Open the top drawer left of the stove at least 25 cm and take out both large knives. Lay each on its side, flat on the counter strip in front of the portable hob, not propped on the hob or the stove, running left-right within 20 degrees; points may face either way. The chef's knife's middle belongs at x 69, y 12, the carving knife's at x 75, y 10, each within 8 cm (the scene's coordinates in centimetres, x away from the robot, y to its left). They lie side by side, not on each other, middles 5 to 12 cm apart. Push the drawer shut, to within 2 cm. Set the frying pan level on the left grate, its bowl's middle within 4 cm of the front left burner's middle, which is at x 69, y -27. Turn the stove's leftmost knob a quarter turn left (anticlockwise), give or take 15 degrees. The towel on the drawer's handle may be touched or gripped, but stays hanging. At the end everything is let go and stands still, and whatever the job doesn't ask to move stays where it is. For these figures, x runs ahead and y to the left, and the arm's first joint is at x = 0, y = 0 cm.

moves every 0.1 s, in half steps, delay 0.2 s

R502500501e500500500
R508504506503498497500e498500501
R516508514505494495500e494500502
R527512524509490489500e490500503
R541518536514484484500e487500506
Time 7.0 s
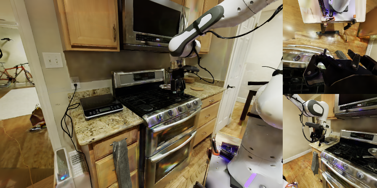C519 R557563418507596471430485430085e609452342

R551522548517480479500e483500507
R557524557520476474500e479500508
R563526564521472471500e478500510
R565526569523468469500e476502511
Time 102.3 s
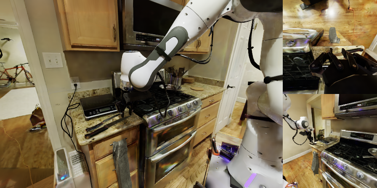C519 R476582404488598514414497450041e575460350

R497498708503576532500e464536566
R515498736504586538500e465544578
R539494769505602546500e471554591
R531494711506582538500e478544572
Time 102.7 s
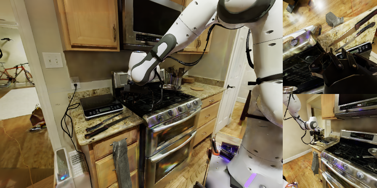C519 R478580442479595522402480493041e572464362

R573490758507592542500e486554591
R615488790509606549500e498564604
R589488726509584541500e498554582
R639488756513592546500e510564597
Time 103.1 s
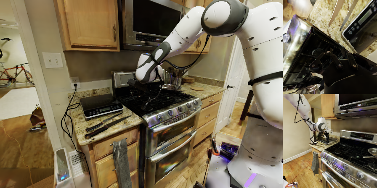C519 R489578478474590536416461538041e571471373

R677486765515600554500e522572604
R634488702514578544500e517558578
R679488712517582545500e530568587
R706486707520588549500e538572587
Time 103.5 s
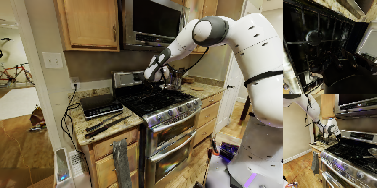C519 R516575516476582552452443567041e575478386

R653486655517568539500e528558565
R681486651519568540500e537562567
R687486637522566542500e542564561
R693484627524566541500e545564558
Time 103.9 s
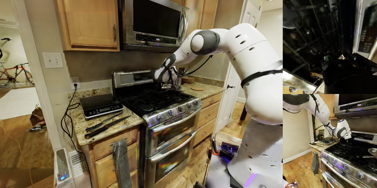C519 R542574539483575564488434574041e581485397

R676486605524556533500e543558550
R624490574519540524500e529546536
R555494543514522515500e510532522
R506494521511510509500
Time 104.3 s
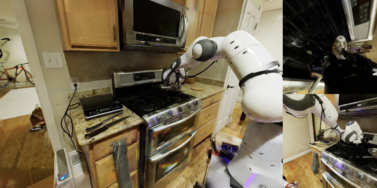C519 R572572555492567574522429567041e588492404

R482492511508504506500
R481492505507502504500
R482494503505502503500
R486496502505502503500
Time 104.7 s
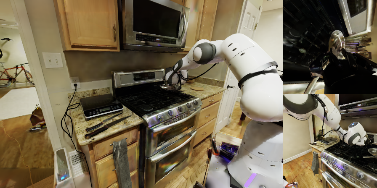C519 R578572559494564576529428563041e590495406

R488498501
R494498502
hold
R506500500
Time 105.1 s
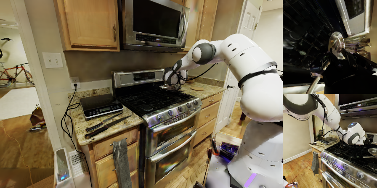C519 R576572559493563577531427562041e590495406

R506498500
hold
hold
hold
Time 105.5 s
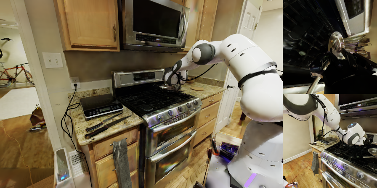C519 R576571559494562578531427561041e589496406

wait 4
R505528509498502501500
R507556519496502501500
R508568523494502500500
R509584533494502500500
R509590541492502500500
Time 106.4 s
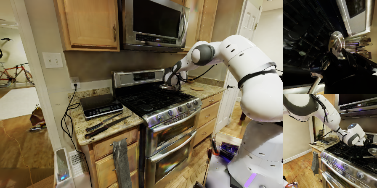C519 R577576560494563577531428562041e589499408

R510584545492502500500
R509574549494502502500
R507560550
R505548546
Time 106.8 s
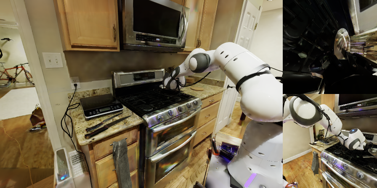C519 R578588564495566575531430564041e589509412

R505536540
R504530536
R505524532
R504522528
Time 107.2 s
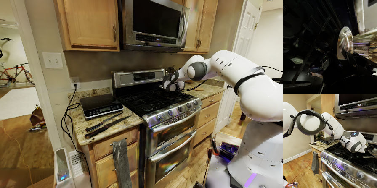C519 R578594569495566575532430564041e590519415

R505520526
R506520523
R508520523
R508518521
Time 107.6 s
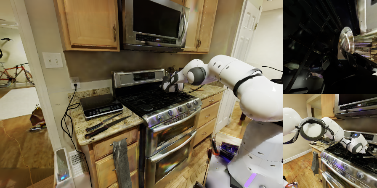C519 R577596572495566575532430563041e590525416

R509514516
R510512512
R510508508
R512508505
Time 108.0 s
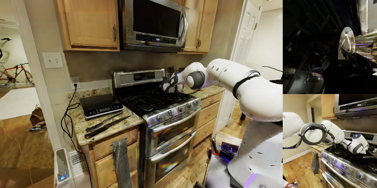C519 R577597574495565575532430563041e591530416

R513506503496502499460
R513506503494502500460
R511506501496502499463
R509502502498500499473
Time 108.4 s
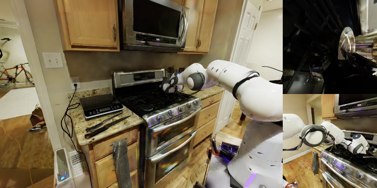C519 R577598574495566575532430564028e591532416

R507496504502500499483
R507494504501500498484
R505494503501500498484
R505494503
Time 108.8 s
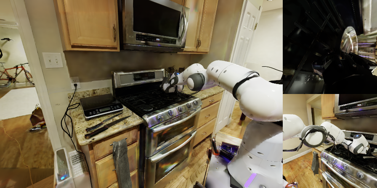C519 R577599574495567574533432565017e592532416

R502494501
R502494501
R502494501
R501494502
R501494502
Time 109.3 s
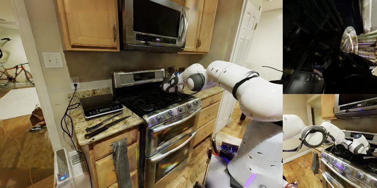C519 R578599574496568574533431565017e592532416

R499494502
R498494501
R498494501
R498494501
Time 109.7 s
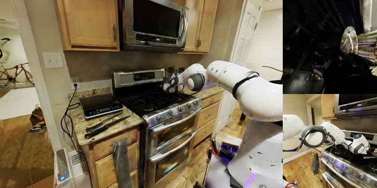C519 R578599574496568574532431565017e592532416

R498494501
R498494501
R506484492502498501490
R514474482
R524472466
R527470455
R525468449
R513468455
R504468455
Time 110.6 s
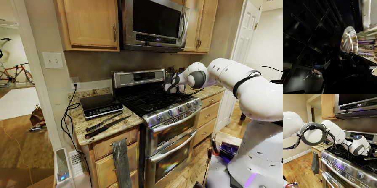C519 R583599572497566575534430563017e593527416

R499466459
R498466461502494499490
R500466463502494499490
R503466466
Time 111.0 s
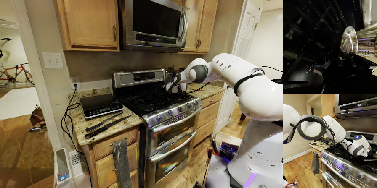C519 R585599568497567574534431564017e593521416

R504464468
R504464468
R499464473
R494464477504494499490
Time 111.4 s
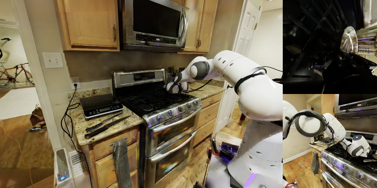C519 R587599566497567574534431564017e594517415

R491464482504494499490
R490464486504494499490
R490464488504494499490
R491464490504494499490
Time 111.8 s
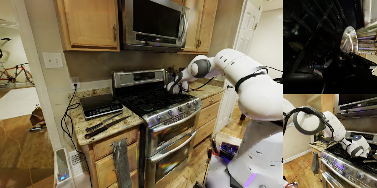C519 R588599564497568574534431564017e595514415

R493468489
R495478491
R500492492
R502504493
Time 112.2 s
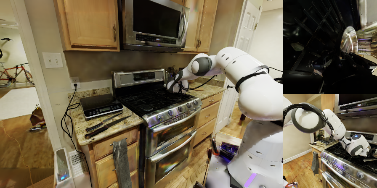C519 R587595563495566575532430564017e595512414

R503510497
R502510501
R501506504
R500500508
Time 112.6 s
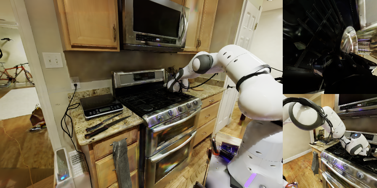C519 R587594562495567574531430565017e595509413

R500498508
R500498508
R500500508
R500500508
R498500509
R479496485
R460492461501498502490
R450490447
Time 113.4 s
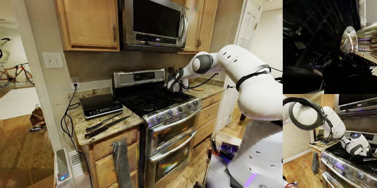C519 R587594562495566575531430564017e595509413

R440488425497498503490
R436484410494498502490
R437478399492498502490
R460478414492500502490
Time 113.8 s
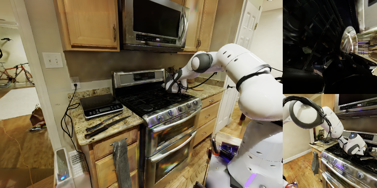C519 R580594558493565576530429563017e593507412

R465478410492502502490
R468480407492502502490
R462480400494502502490
R474484414494504500490
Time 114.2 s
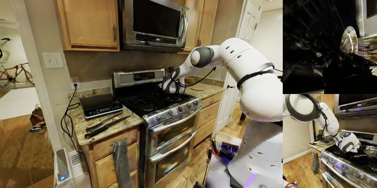C519 R569592549490565575528430565017e588499408

R469484411494504500490
R467484410494502500490
R461482403
R474484420
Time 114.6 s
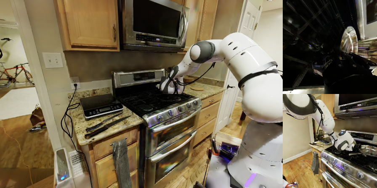C519 R562591541489566574527430566017e585494404

R473484416496504501490
R470484415496502501490
R464484408
R477484423
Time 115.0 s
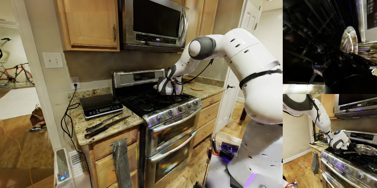C519 R554591531487567573526431567017e580489399

R474484420498502501490
R471484419
R465484412498502501490
R478484427
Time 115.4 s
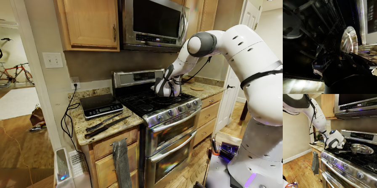C519 R546591521486567573525431568017e575486394

R473482424
R472480423498502501490
R466478416
R479480431
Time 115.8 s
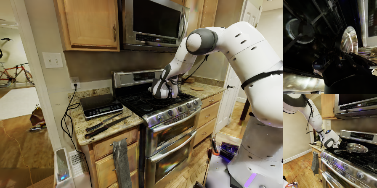C519 R539591513485567572524431569017e571484389

R474480428500500500490
R474480426
R470480421500500500490
R482478434
